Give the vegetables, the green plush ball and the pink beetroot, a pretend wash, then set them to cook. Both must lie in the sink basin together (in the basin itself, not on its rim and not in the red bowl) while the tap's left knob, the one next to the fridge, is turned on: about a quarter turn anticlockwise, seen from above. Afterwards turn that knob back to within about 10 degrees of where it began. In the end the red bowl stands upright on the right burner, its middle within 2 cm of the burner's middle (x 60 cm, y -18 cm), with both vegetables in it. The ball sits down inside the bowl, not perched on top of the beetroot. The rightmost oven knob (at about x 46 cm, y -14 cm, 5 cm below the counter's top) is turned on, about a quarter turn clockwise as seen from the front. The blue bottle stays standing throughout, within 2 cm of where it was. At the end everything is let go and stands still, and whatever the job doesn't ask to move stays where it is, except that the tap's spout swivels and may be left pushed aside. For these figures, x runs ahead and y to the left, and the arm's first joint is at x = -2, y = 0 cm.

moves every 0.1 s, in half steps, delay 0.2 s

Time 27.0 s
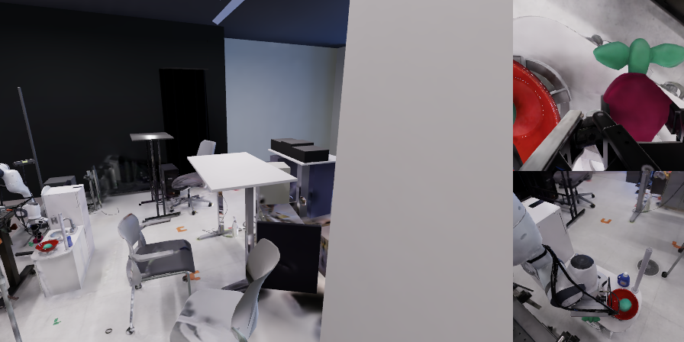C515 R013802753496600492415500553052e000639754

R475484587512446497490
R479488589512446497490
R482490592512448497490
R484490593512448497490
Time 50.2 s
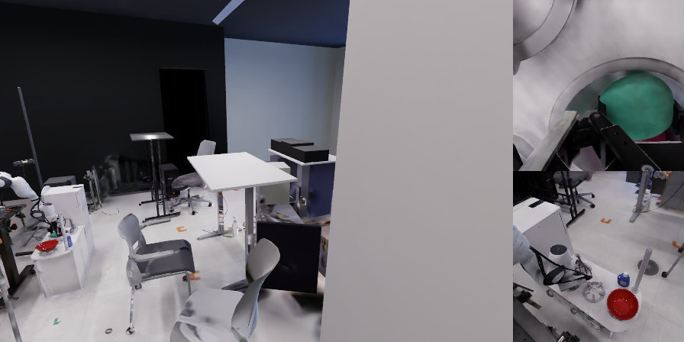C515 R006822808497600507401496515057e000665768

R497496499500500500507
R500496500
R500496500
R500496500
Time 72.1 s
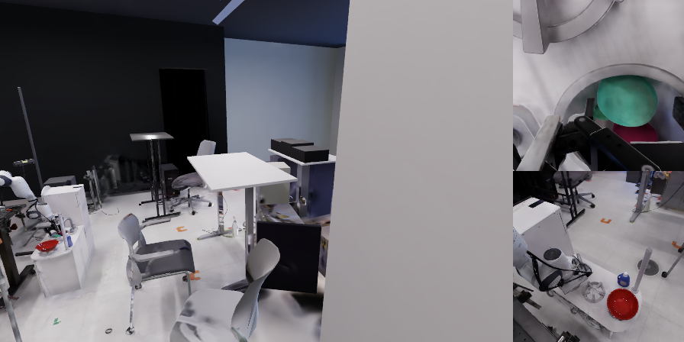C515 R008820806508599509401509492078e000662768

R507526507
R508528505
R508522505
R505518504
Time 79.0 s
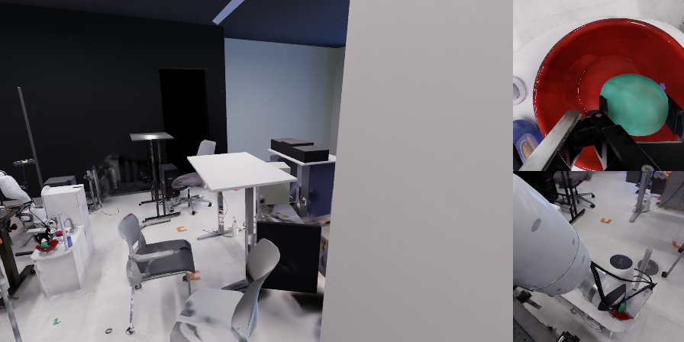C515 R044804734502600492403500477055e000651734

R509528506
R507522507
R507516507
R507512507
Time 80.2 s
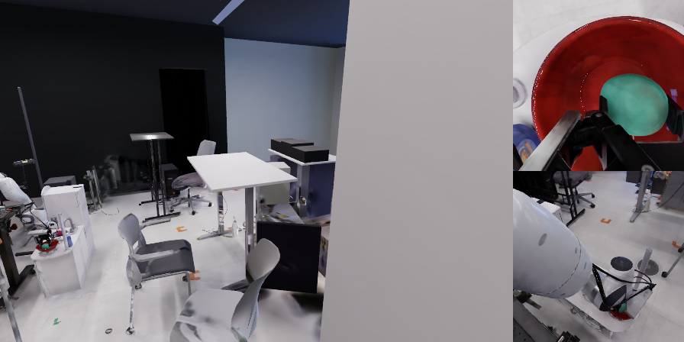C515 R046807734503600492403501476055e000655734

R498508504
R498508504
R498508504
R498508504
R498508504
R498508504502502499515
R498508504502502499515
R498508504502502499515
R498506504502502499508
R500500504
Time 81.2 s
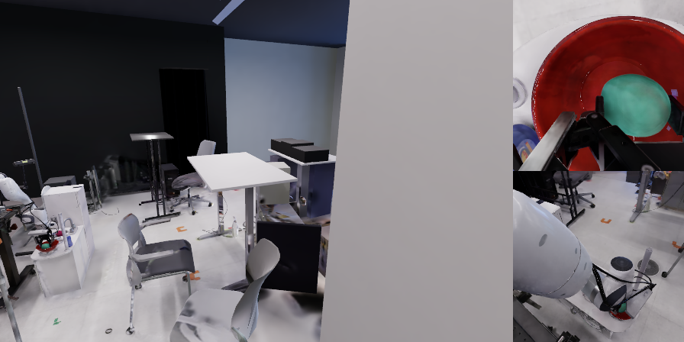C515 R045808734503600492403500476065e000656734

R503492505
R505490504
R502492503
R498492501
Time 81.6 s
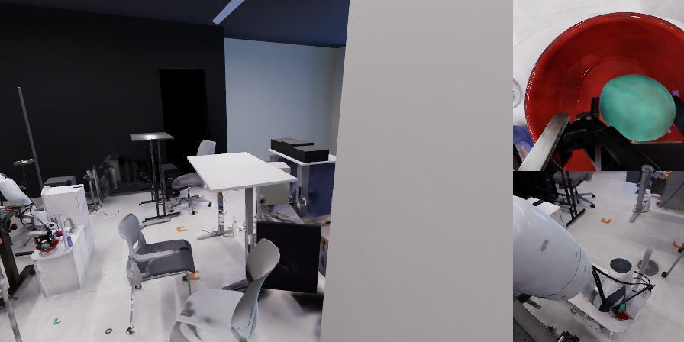C515 R045809735503600492403501476069e000657734

R497494499
R497494499
R497470499
R496448500
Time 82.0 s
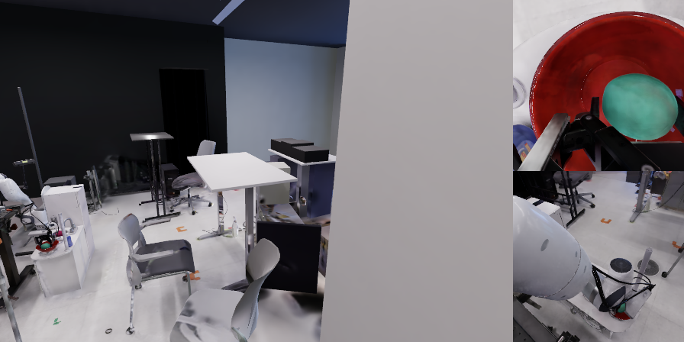C515 R046809735503600492403502477069e000657734

R489418505
R480394510
R459408533503498505500
R440428555506494506500
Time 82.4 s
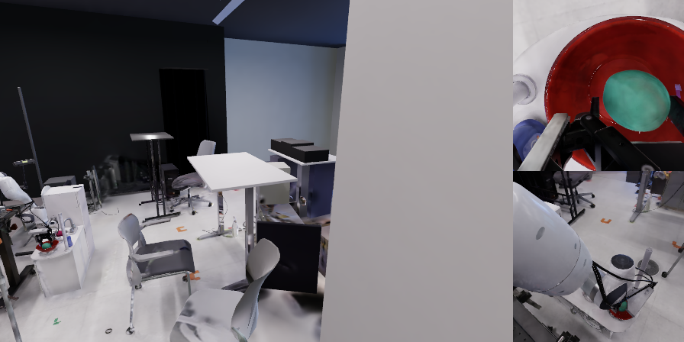C515 R048803735505600493403503477069e000652734

R432454557506494506500
R426476563508492505500
R426490566508492505500
R427494568509492504500
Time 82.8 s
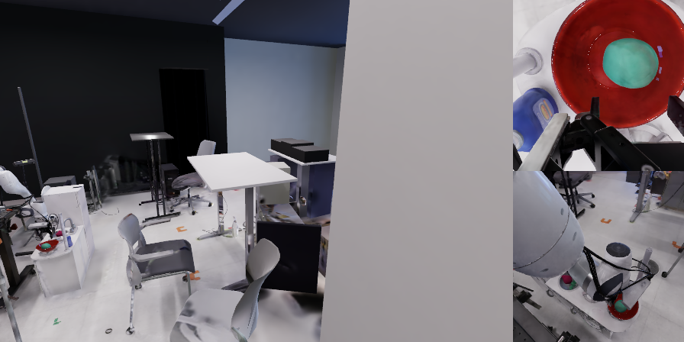C515 R044793743503600497403503476069e000640736

R442494551507494503500
R443492553507494503505
R443490555507494503505
R439490565507492503500
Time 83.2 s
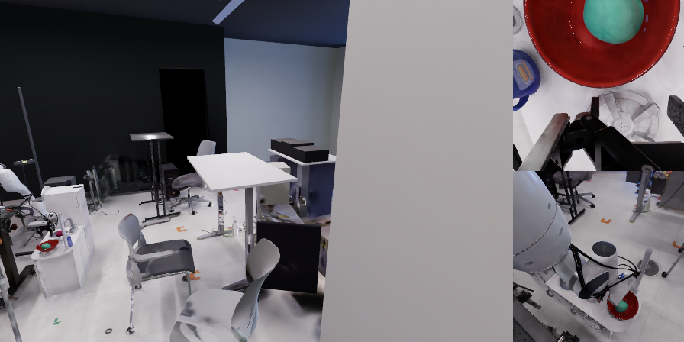C515 R035793754502600502403503474070e000637738

R449492551506494501500
R448492552506494501500
R445494556507494503500
R440494562508492502500
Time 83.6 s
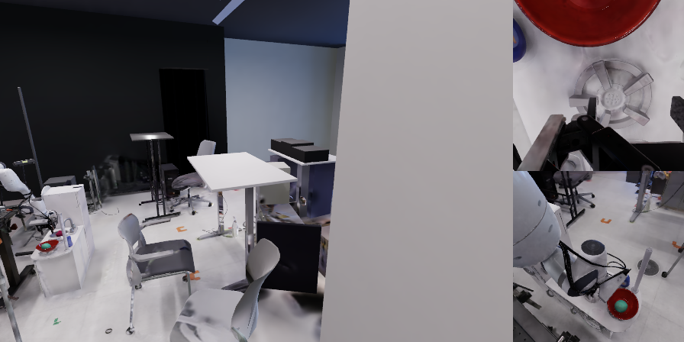C515 R028793765501600507404503472074e000635739

R450494548506494501500
R449496551506494501500
R450500555507492503500
R447502567508492502500
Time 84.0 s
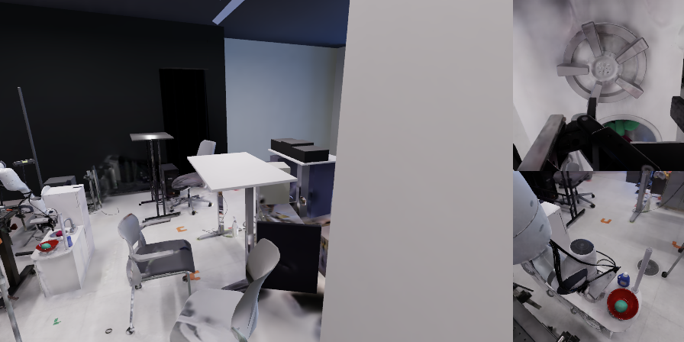C515 R022793775500599512405504471074e000634741

R458502550506494501500
R459510552
R460518556
R457524570
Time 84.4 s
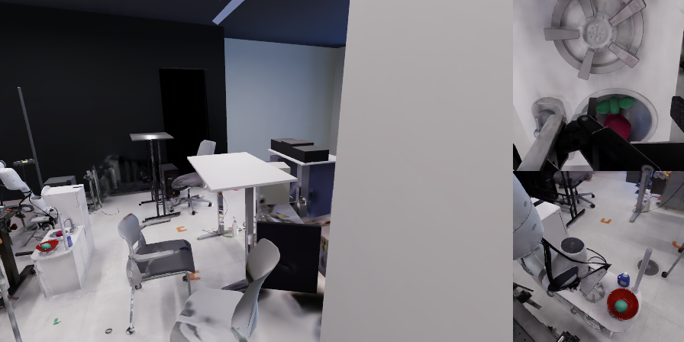C515 R015792785499598517405505469074e000634743

R465524557
R469530560
R476536560
R481540560
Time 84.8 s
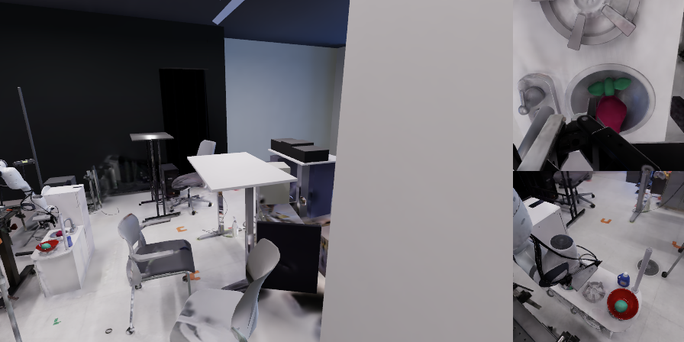C515 R009793796498598518406504467074e000635749

R487540554
R491538546
R496536535
R503534527
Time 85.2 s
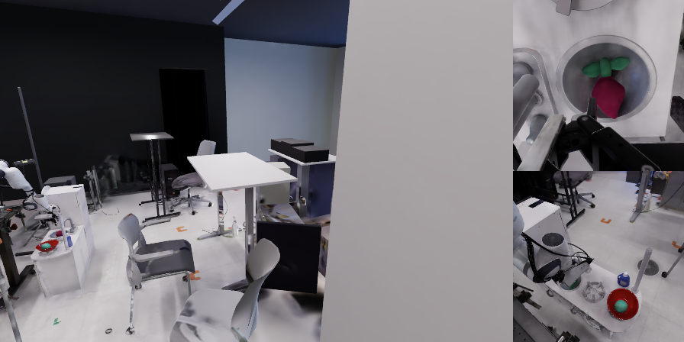C515 R004796806497598519406504467074e000637755

R503532519
R504530514
R505528511
R504526510
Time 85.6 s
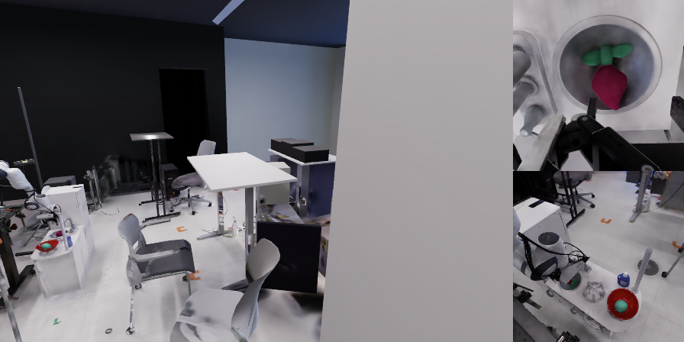C515 R003798811498598519406504467074e000640759

R504526510
R504526510
R503524505
R504522500
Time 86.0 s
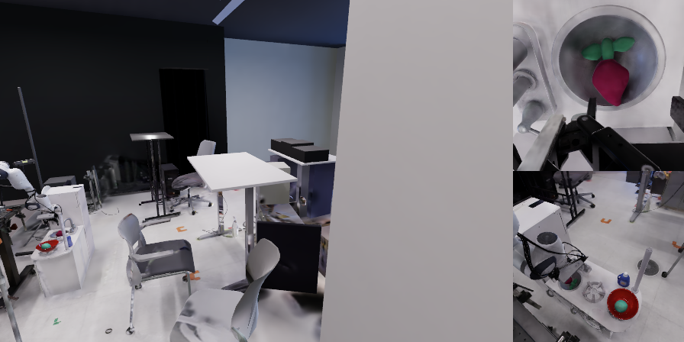C515 R002799814498598519406505468074e000641761

R506520494
R506520491
R506520491
R505518492
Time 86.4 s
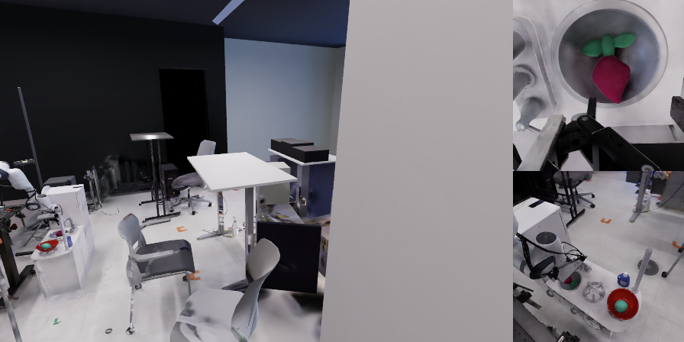C515 R002799816499598519406505468074e000642762

R501512497
R500506500
hold
hold
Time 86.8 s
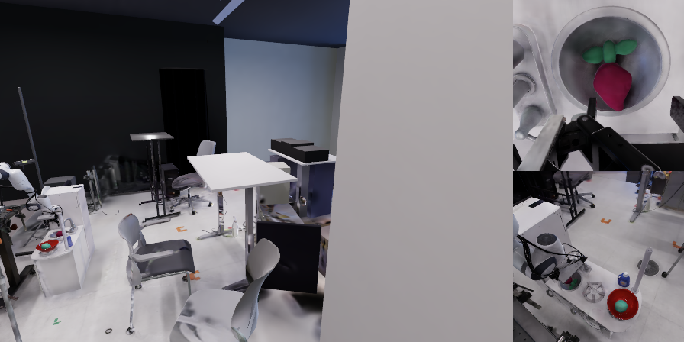C515 R002802815500599517406505468074e000644764

hold
hold
hold
hold
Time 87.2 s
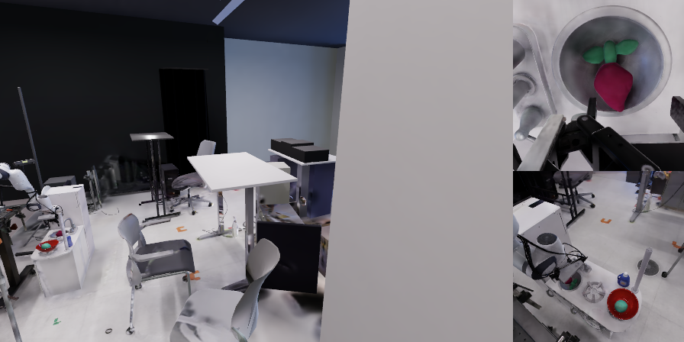C515 R003802815499599516406505468074e000645764

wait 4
R503524508502502503500
R507550515505504504500
R513576525508506505495
R516596533509508504495
R516602537511508502500
R517588534511506502500
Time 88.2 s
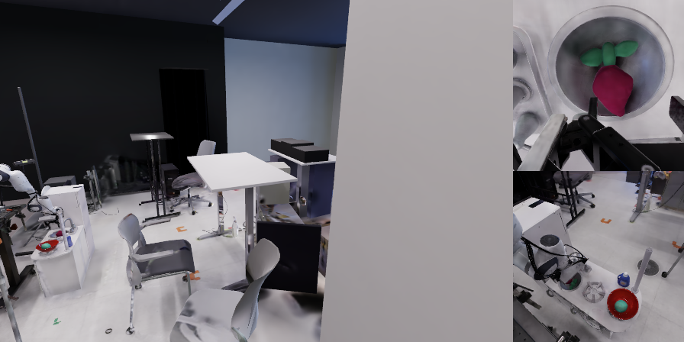C515 R003806815497599516405503469071e000649764

R516576533510504501500
R515564528507504500500
R514556526506502498500
R512548523
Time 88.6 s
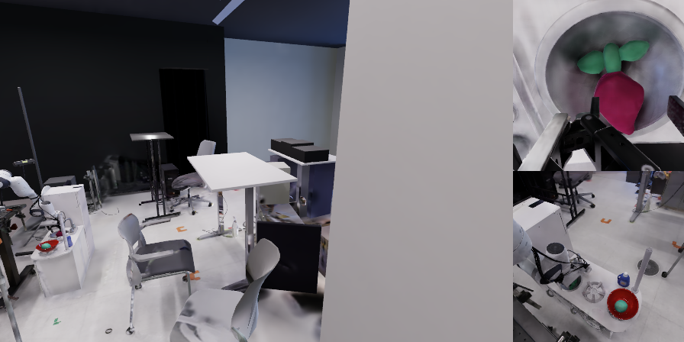C515 R003818818496598519404501472069e000662763

R509542522
R507534519
R505530518
R505528518
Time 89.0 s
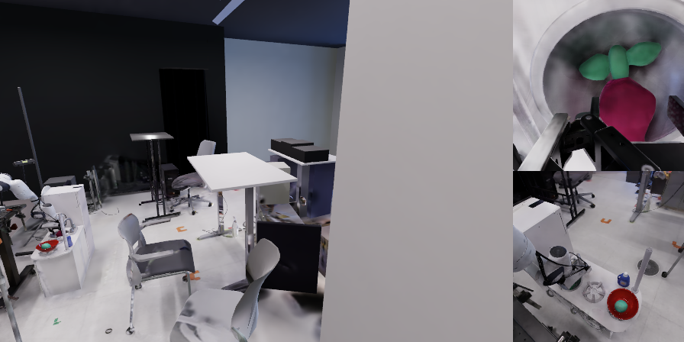C515 R004824819496598520404501473069e000670763

R504528517
R504530517
R502524515
R503520512
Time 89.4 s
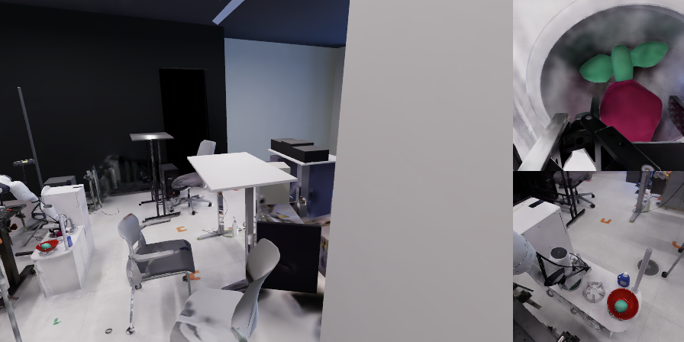C515 R004826820496598520404502473069e000673763

R502514511
R502510511
R502508511
R501508509
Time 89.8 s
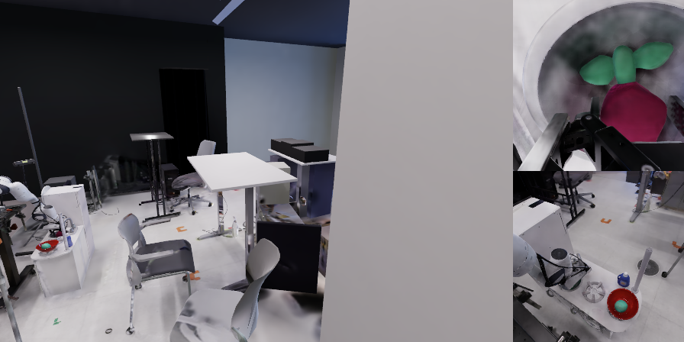C515 R004828821496598520404502473069e000676763

R500508507
R499508506
R499504503
hold
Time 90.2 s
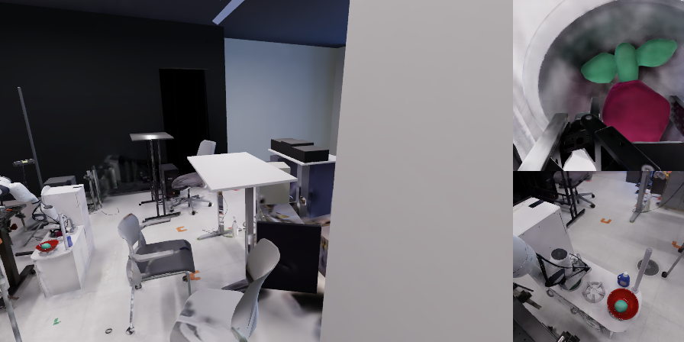C515 R005829822496598521404502473069e000677763

hold
hold
hold
hold
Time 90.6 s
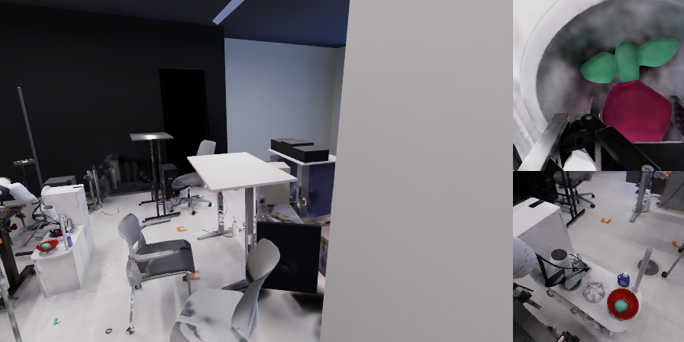C515 R005829822497598521404503473069e000678763

hold
R499498498500500500460
R499498498500500500460
R499498498500500500460
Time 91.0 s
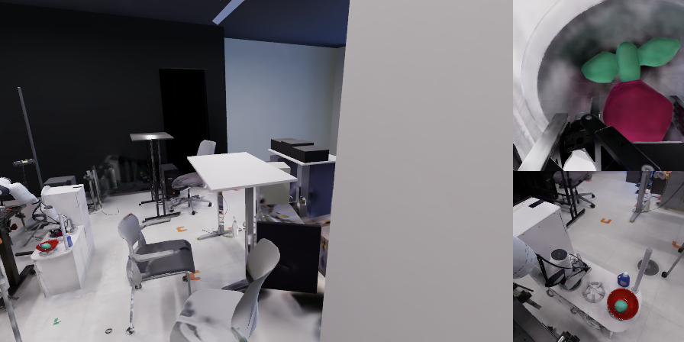C515 R005829822497598521404503472067e000678763

R499498498500500500460
R499498498500500500460
R499498498500500500460
R499498498500500500460
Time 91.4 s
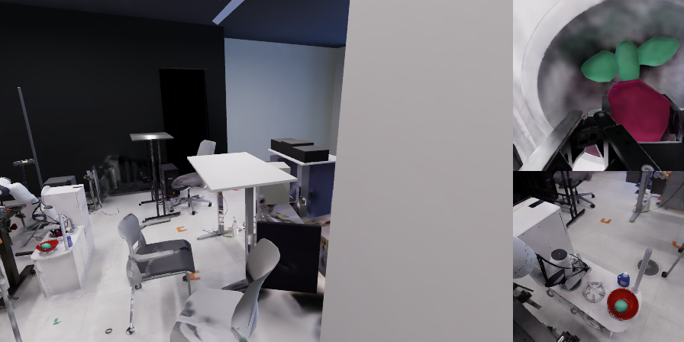C515 R005829822497598521404503472051e000678763

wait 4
R499482498
R498466497
R495438496
R494414494
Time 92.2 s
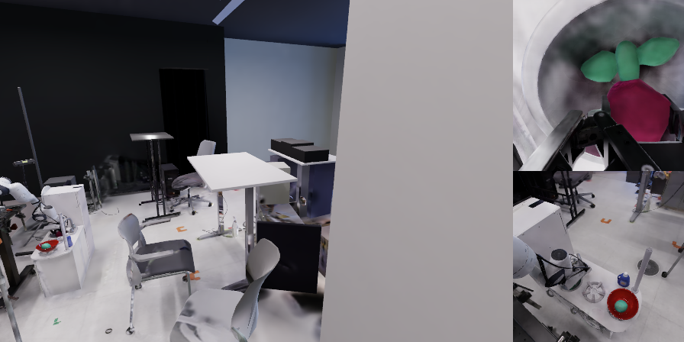C515 R005829822497598522404503472051e000677763

R493394478497500502490
R493382459494500502490
R494372428489500502490
R495368403487500501490
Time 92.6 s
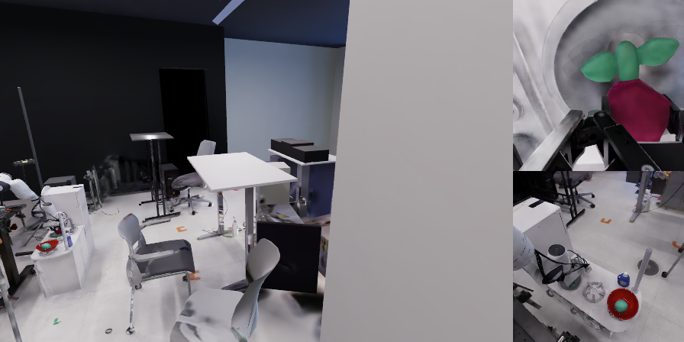C515 R006819823498597522404505472051e000666763

R502386387484500501490
R507404384481500500490
R509424390480500498490
R515444396479500497490
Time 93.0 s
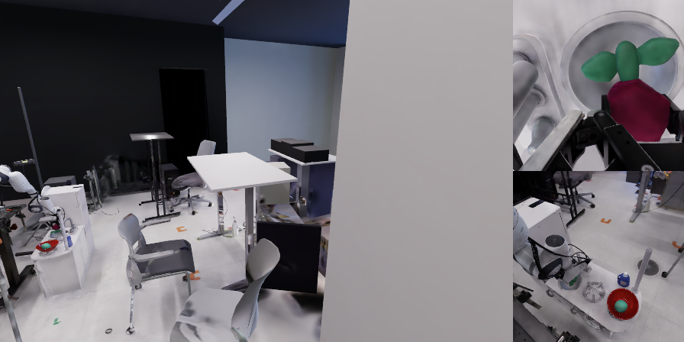C515 R007803813498598518404503472051e000648761

R522456401479500497490
R530464402478502495490
R525472427482502497490
R527472431482502497490
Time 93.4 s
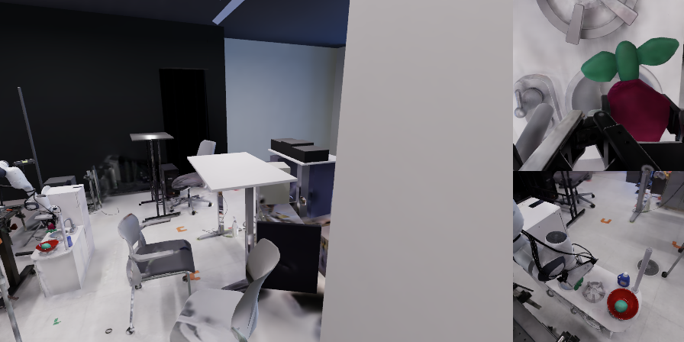C515 R010796797500599510404502472051e000637758

R530472429481502496490
R537470417478502495490
R530472436482502497490
R532470435482502497490
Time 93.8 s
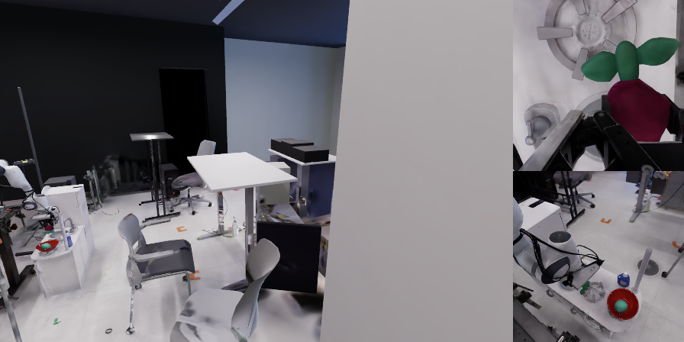C515 R014794786502600503404502471051e000633758

R537468431482504497490
R542468421479504497490
R535472440483504496490
R541472441481504496490
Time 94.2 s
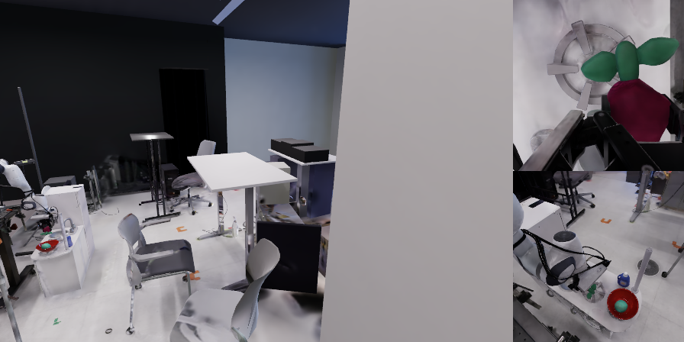C515 R019791775503600495404501471051e000631758

R547474439481504496490
R557474433478504495490
R572476435480504494490
R587480440480504494490
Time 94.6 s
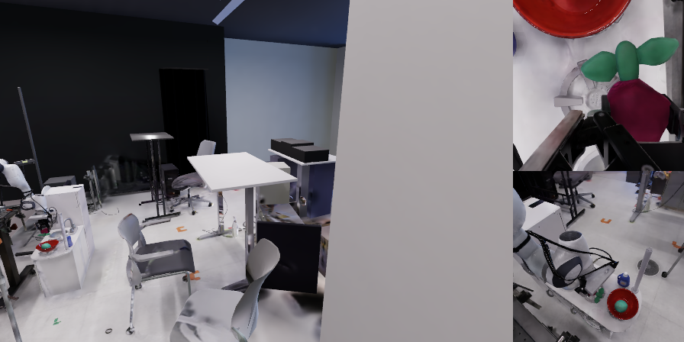C515 R023789764504599487404500471051e000631758

R596486446480504494490
R579494468484504494490
R583504474484502494490
R588512475483502492490
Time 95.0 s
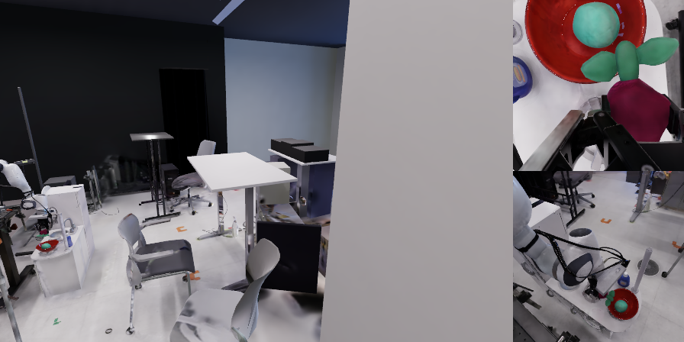C515 R032785753505598479404499471051e000631758

R603512468480502491490
R589512479483502492490
R590522478486502492490
R587530480489502493490
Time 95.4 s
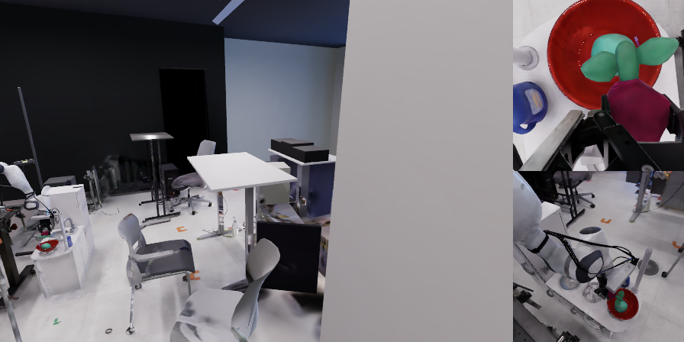C515 R041786746506596472404498472051e000636757

R582532484489502493490
R574540486491502494490
R564544493494500494490
R554542499497500495490
